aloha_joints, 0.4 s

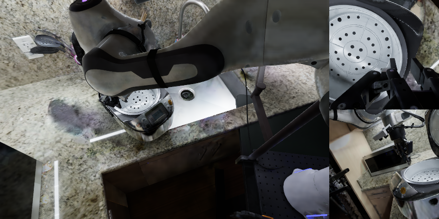R joints -12 35 -3 -77 1 113 8, 703 -183 364, 0 0 -100, 40 92 0, 24. Camera 503 154 876, 7 -54 -84, -99 -13 0
[-0.208, 0.609, -0.059, -1.344, 0.012, 1.977, 0.131, 0.29]

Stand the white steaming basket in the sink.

[-0.216, 0.665, -0.060, -1.305, 0.017, 1.993, 0.129, 0.29]
